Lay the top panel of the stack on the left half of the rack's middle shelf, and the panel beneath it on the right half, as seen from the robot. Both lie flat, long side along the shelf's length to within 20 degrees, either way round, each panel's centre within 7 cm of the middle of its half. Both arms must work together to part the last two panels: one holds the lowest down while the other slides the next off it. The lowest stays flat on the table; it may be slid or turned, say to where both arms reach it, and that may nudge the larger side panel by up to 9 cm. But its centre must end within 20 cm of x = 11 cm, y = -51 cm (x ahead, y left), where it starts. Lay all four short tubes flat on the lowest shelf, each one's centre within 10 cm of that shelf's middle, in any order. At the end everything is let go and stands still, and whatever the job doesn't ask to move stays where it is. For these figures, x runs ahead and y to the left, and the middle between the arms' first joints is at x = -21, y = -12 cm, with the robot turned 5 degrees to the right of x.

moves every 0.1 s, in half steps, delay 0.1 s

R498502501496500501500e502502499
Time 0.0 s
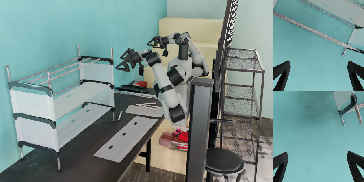C520 R522598745412535533456468416089e619644744 L474600625415537538477539411089e547646562

R493510503486498502500e502508495
R487514510470496506500e505516491
R481522518455496512500e509526484
R481528527442498517500e512534476
R481532538430502519500e513540469
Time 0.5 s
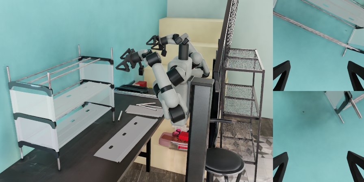C520 R519600749409536523460445427089e620648742 L474600625415537538477539411090e547646562

R480538551424504524500e514542464
R482546563417510529500e513546458
R488560582411516531500e514550449
R497574594408524535500e512552444
R506596605406532534500e511552437
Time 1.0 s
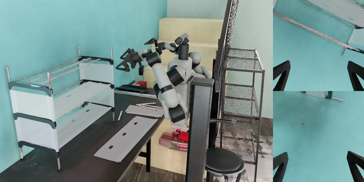C520 R515611767403521509478403490089e623659732 L474600625415537538477539411090e547646562

R518622605406538534500e511550431
R527650599409544530500e509546425
R538674584410548523500e505542422
R544690560414550517500e501538422
R547700531418550511500e498534421
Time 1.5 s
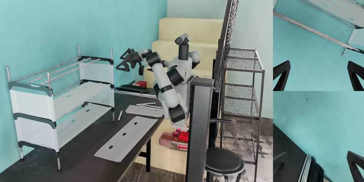C520 R521650794407513535516429568089e624671714 L474600625415537538477539411090e547646562

R546702497425546506500e497528422
R545690471432544502500e494522425
R538672450436538497500e492518432
R530646436447532496500e489514440
R523620433455524494500e490510448
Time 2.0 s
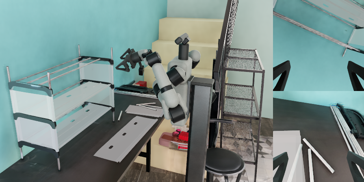C520 R533701790426542552549481585089e623677697 L474600625415537538477539411090e547646562

R516592438464518495500e492506458
R508560451475514497500e493504471
R502532467487508499500e496502480
R498506486e499500492
R497494497
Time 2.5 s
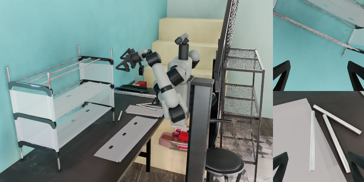C520 R536720778435558549560500580089e621679689 L474600625415537538477539411090e547646562

R495494498
R495494498
R495494498
R495494498
R497496499
R497498499
hold
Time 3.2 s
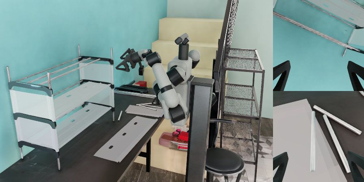C520 R536720778435558549560500580089e621679688 L474600625415537538477539411089e547646562

R495516498500500500460
R490534497500500500460
R487558501500500500464
R489576504501500497485
R489558504
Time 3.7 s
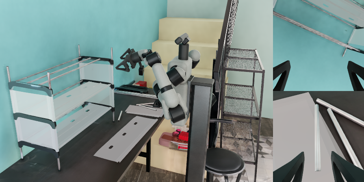C520 R534729776434558548560502580039e620679689 L474600625415537538477539411089e547646562

R494536507
R499520507
R499520503e488506496
R502512506502500499463e489506494
R499504503501500502463
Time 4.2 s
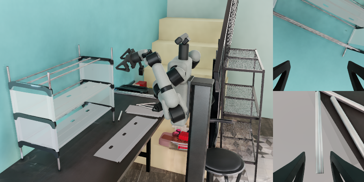C520 R533736776435558549560500580030e618681690 L474600625415537538477539411089e547646562

R501504502500500500478
R501504502500500500491
R501504502500500500491
R501504502500500500491
R500504500
R502504499
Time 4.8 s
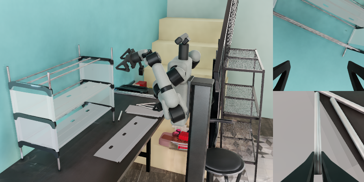C520 R533736777434557549560500580010e617681690 L474600625415537538477539411089e547646562

R502504499
R502504499
R502504499
hold
R502486499
R500468500
R490442487501490502491
R478422472503480503491
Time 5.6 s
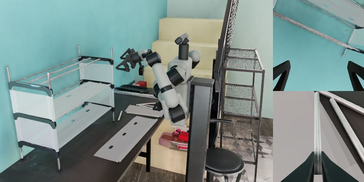C520 R532734776434558548559500581010e618681690 L474600625415537538477539411089e547646562

R467442455503470501491
R461468447502462499491
R462480442501460497491
R460478443504460499491
R455478441502458499491
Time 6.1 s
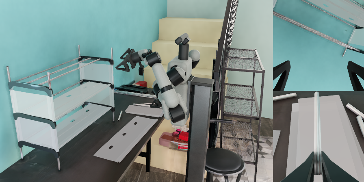C520 R525725765424558529536501593010e624677694 L474600625415537538477539411089e547646562

R456480438502458499491
R456478438502458499491
R454476439503458501491
R456476440504458500491
R454474439504458500491
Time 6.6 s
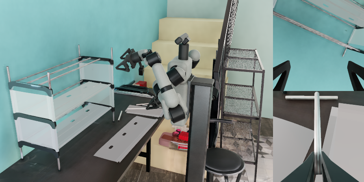C520 R516723750420560501502502600010e628673705 L474600625415537538477539411089e547646562

R447472427503460503491
R441468418503460503491
R436462405505470507491
R435460401507480508491
R440462393509486507491
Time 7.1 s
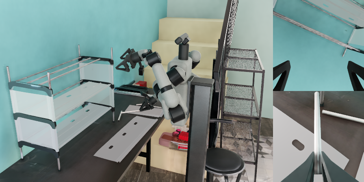C520 R503719730422559479475501597010e623669723 L474600625415537538477539411089e547646562

R440458399513494510491e410462597
R435450408510498513491
R427446409509502516491
R424446408507506517491
R427448404504506516491
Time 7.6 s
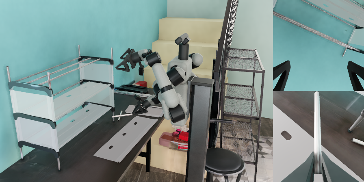C520 R489712701420556479470493595010e606667738 L474600625415537538477539411089e547646562

R424456414505506513491
R423458410505504513491e429560414
R413460418504504511491e423554404
R410464420504504509491
R404470428505504507491
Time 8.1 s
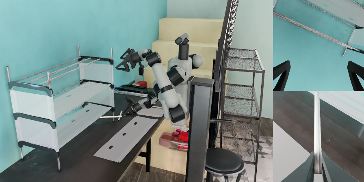C520 R472706677415550484473485595010e588682718 L474600625415537538477539411089e547646562

R399470441507504506491e407516414
R393472453506504504491e409506414
R394476450503502501491
R393482454504502500491
R389476460505502502491
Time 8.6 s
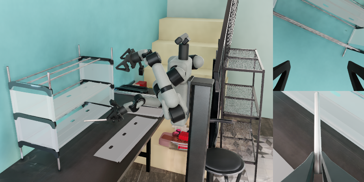C520 R447704661415551488474479594010e565683699 L474600625415537538477539411089e547646562

R388476463505502502491e406460432
R390476467505502502491e410450431
R415478470500502500491
R437484478
R455492494502502499491
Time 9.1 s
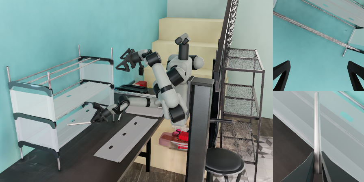C520 R424703651416553490473475593010e543673685 L474600625415537538477539411089e547646562

R469502497503502497491
R475502502501502497491
R477500503499504498491
R484494504
R491492506
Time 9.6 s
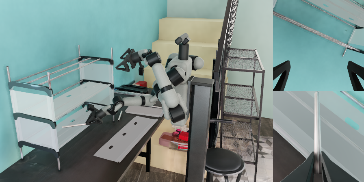C520 R418705649418557491473475593010e535667682 L474600625415537538477539411089e547646562

R496496510
R497496510
R496496510
R496496510
R497496508
R497496503
hold
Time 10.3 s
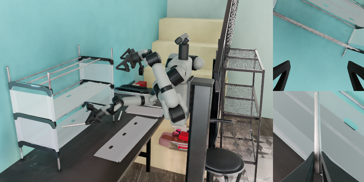C520 R417705650418556492474475593010e535666682 L474600625415537538477539411089e547646562

hold
hold
hold
R501500502500500500514
R500500500500500500514
R502500499500500500512
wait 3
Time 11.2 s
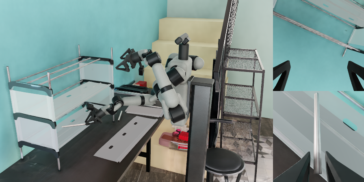C520 R417705650418556492474475593022e535667682 L474600625415537538477539411089e547646562

hold
R510490503
R519480505
R550486512
R580506522
R596530546499496492500
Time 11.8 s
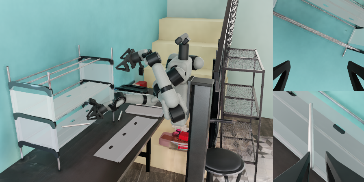C520 R422697652415553493476474593022e540671685 L474600625415537538477539411089e547646562

R597538569496494489500
R589536587494494490507e591548565
R583536594492494490507e589536566
R581538601491494488508
R583538600491494488505
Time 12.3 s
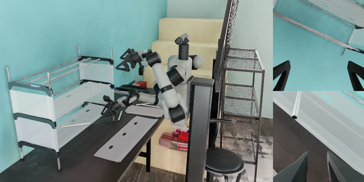C520 R443701672419556486471481594029e561682699 L474600625415537538477539411089e547646562

R582534596490494491507
R581534595490492491505
R577532594492490490507
R572530598492490490505
R562528600491490493507
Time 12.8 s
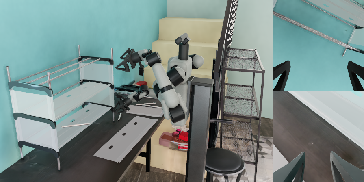C520 R461707698424560476465492593039e581684716 L474600625415537538477539411089e547646562

R554530603493488494505
R542530604494484496508e543472558
R532530608494484496506e526470559
R518538615496484495507
R505532619497482499505
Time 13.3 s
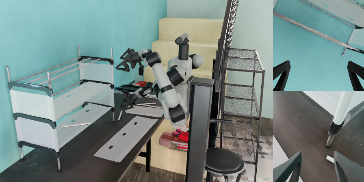C520 R471713726428560464455500589049e592679729 L474600625415537538477539411089e547646562

R493524617498480501507
R486522622500482500505
R483518614499482503507
R483512613499484503505
R485506581499488503500
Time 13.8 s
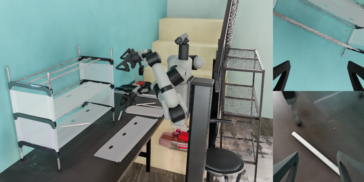C520 R470721756435559451440501580059e582671740 L474600625415537538477539411089e547646562

R485498549499492503500
R490494517
R498502505
hold
R501502497
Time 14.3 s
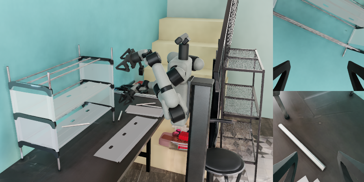C520 R467720766436558449437500578060e573667744 L474600625415537538477539411089e547646562

R501504497
R503504497
R503504497
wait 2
R499512498500500500508
R496522495500500500508
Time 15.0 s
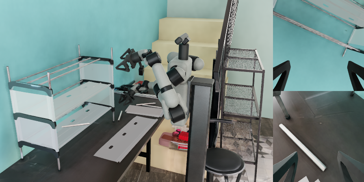C520 R467720766437557448436500577061e572667743 L474600625415537538477539411089e547646562

R494546490500500500505
R489562483
R487554484
R486540486
R487526494
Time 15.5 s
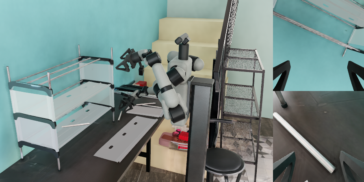C520 R467734763438558447436501577067e566668740 L474600625415537538477539411089e547646562

R490520497
R494512500
R495508504
R495504504500500500460
R497504503500500500460
